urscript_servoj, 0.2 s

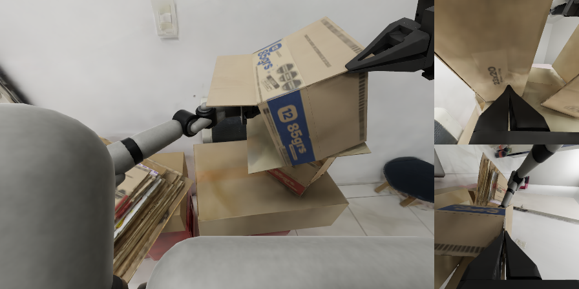R joints -75 94 -54 -113 0 -76 -22, 338 -151 545, 7 87 -50, 0 50 87, 2. L joints -35 34 -46 -100 53 -7 -45, 516 -97 373, 5 -99 12, -100 -4 3, 0. Torso joints 681. Base. Camera 64 60 647, 71 -1 -70, 0 -100 1
servoj([-1.3081, 1.6354, -0.9430, -1.9659, 0.0000, -1.3329, -0.3910]) # right
rq_move(249) # right
servoj([-0.6099, 0.5965, -0.8080, -1.7428, 0.9171, -0.1303, -0.7836]) # left
rq_move(255) # left
set_torso([0.681])
set_base([0.000, 0.000, 0.0000])

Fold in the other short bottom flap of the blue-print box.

rq_move(255) # right
servoj([-0.5985, 0.6443, -0.8080, -1.7557, 0.9171, -0.1543, -0.8023]) # left
set_base([0.000, 0.000, -0.0043])
